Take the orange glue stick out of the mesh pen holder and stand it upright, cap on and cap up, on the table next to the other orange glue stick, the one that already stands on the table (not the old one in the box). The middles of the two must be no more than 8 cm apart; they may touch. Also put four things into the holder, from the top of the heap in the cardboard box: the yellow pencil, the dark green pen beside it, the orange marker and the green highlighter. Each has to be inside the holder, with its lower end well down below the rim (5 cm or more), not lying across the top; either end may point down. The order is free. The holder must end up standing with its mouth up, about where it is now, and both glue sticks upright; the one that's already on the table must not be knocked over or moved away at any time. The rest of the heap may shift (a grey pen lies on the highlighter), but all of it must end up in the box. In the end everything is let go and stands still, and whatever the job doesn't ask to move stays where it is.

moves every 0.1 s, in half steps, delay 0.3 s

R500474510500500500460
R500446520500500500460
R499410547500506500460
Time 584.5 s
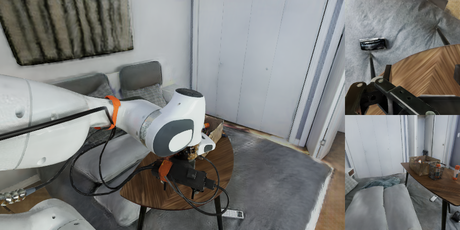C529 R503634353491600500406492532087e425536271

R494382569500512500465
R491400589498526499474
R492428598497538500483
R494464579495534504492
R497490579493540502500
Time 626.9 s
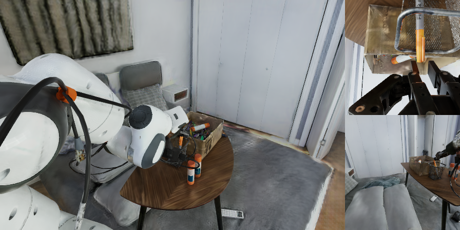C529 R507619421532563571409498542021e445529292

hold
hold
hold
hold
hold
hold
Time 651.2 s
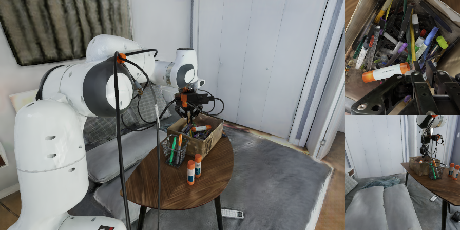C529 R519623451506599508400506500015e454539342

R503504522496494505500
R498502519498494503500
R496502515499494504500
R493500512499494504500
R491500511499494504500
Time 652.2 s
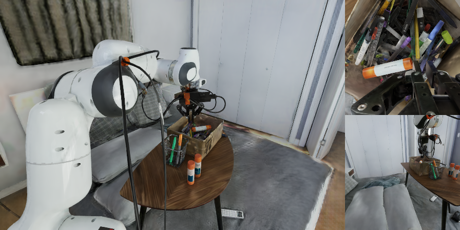C529 R520624455505600505400505496015e455543348

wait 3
R498520499501500498500
R497540498501498496500
R498560499
R501572498502498491500
R502564497503498492500
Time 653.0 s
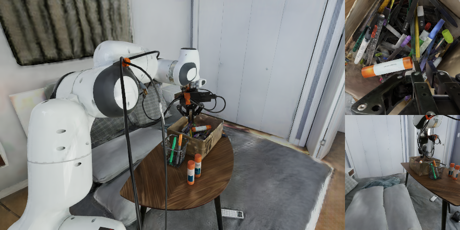C529 R520625455504600505400505496015e456544349

R502550497502498494500
R504534495502498494500
R502526497502500494500
R504524498504500495500
R504524498
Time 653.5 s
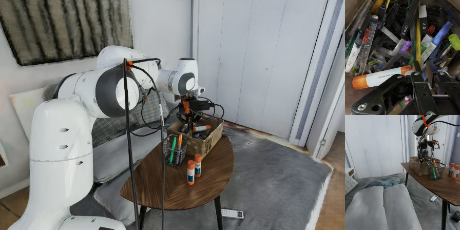C529 R520635455505600504400506495015e455545351

R504520498
R501516498
R501512498502500497484
R501508498502500497484
R501506498502500497487
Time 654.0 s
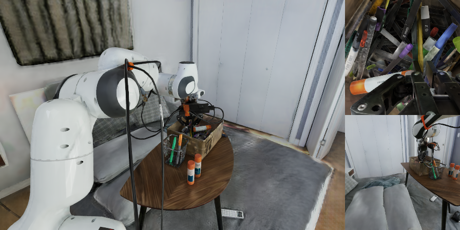C529 R521639455506600504400506495015e455546351

R501506498502500497493
R501506498502500497493
R501506498502500497493
R501506498
R500504497
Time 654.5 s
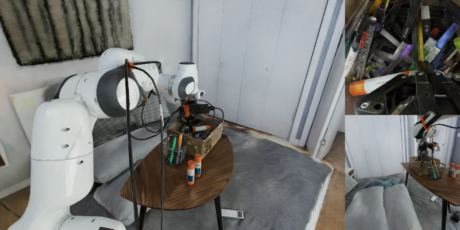C529 R521639455506600504400507495006e455546352

hold
R498500496
R501492498506502499493
R503486500510506500493
R503478510512506501493
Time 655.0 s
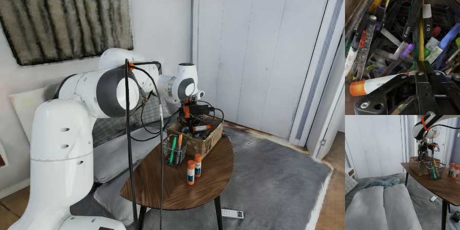C529 R521640456507600506400508495006e455546351

R499472517509506502493
R498474516506506502493
R497478513506504502493
R497484510503504502493
R497486510
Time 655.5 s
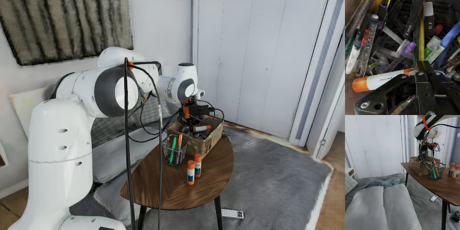C529 R521639456509599509400509496006e455545350

R497486508
R497486508
R497488508
R497490508
R498494503
hold
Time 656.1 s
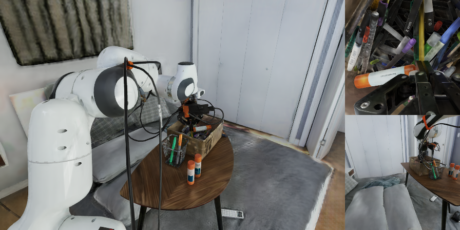C529 R521637457509599511400509497006e455544349

hold
hold
hold
hold
hold
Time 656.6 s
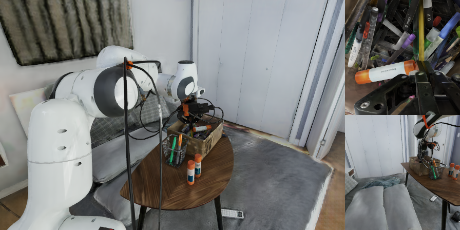C529 R521636458508599512400509498006e455544349

hold
hold
hold
R502504501
hold
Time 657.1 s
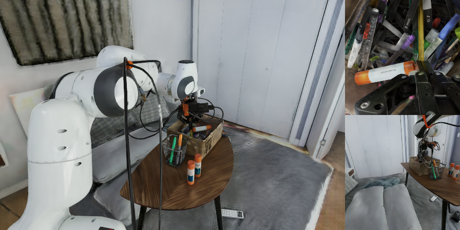C529 R521636458508599511400508498006e455544349

hold
hold
hold
R502498504
R502498504
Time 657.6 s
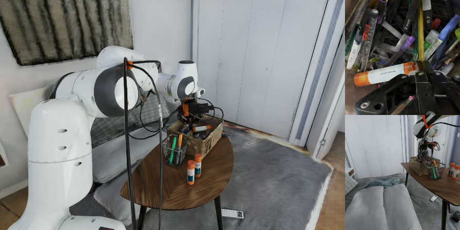C529 R521637458507599511400508498006e455544350

R501482521503500500493
R502468540506502499493
R502440540507502501493
R503418532510502500493
R503388512513502500493
R502364494514500501493
R499368482513500503493
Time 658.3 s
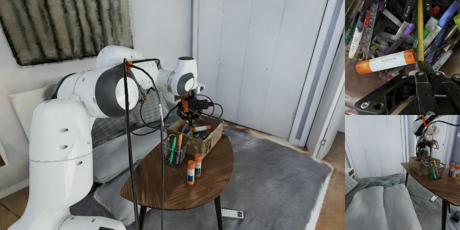C529 R521631462508599513400508499006e455545350

R498382473512500501493
R498426476507500501493
R498464480
R499492484
R500504487
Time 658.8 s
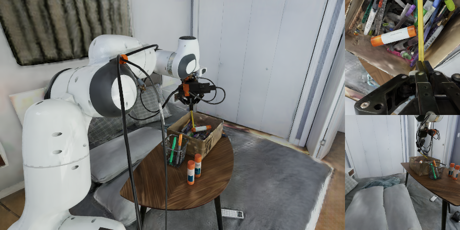C529 R521609463507597522400507500006e456541345

R501506488
R501506488
R500504490
R499502492
R498498493
R498496496
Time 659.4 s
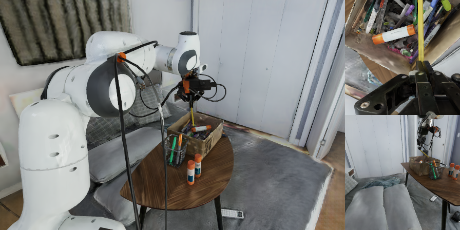C529 R521607462507597523400507500006e456540343

R498494499
R500496500
hold
hold
hold
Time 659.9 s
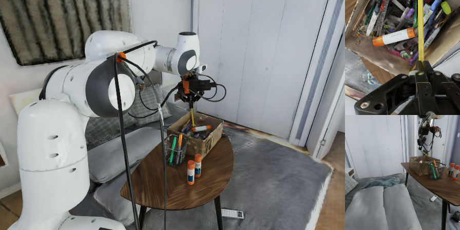C529 R521607461507597522400507500006e455539342

hold
hold
hold
hold
R490490480506506499493
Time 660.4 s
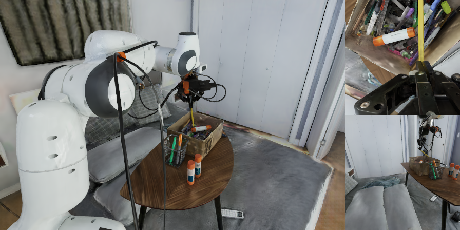C529 R521607461507597523400507500006e455539340

R481480460514510498493
R466472433523516500493
R451466414527518501493
R440464401528518504493
R434468396529518505493
R435472394529518505493
R437476393530518503493
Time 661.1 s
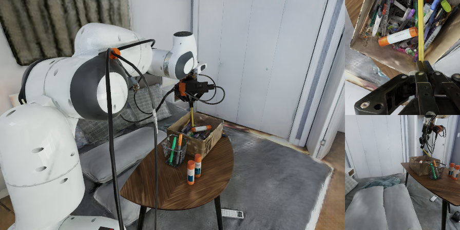C529 R520603455513594532401510510006e454534329

R451486419522514504493
R457488419522514504493
R464488416523518503493
R464488409527520501493
R474492426519516502493
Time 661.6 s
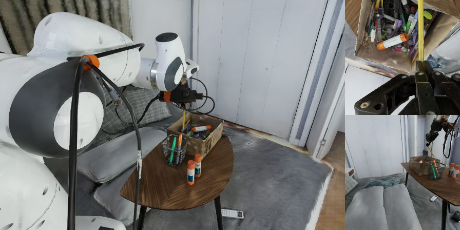C529 R511596440517587546403507522006e452529301

R477522432519514502493
R484548439516514502493
R490570444516514502493
R496586454513512503493
R503592464510512503493
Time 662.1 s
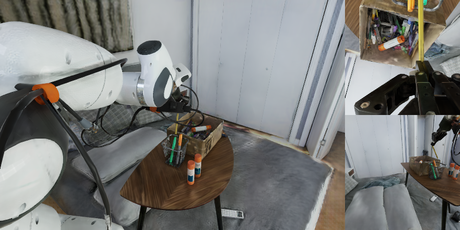C529 R504595428522580556405504532006e448530284

R508586473507510501493
R512580481504508501493
R516572489504508501493
R519562495502508501493
R522546497502508501493
